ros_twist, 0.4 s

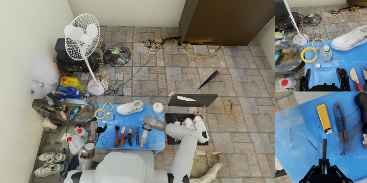R 360 -139 59, 0 0 -100, 33 94 0, 10. L 366 240 194, 81 -11 -58, -12 -99 1, 70. Camera 70 -48 1410, 45 -1 -89, 1 -100 1

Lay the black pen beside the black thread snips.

right_twist: {linear: {x: -0.074, y: 0.121, z: -0.007}, angular: {x: -0.01, y: 0.01, z: 0.39}}
right_gripper: {position: 0.000}
left_twist: {linear: {x: 0.000, y: 0.000, z: 0.000}, angular: {x: 0.00, y: 0.00, z: 0.00}}
left_gripper: {position: 0.070}
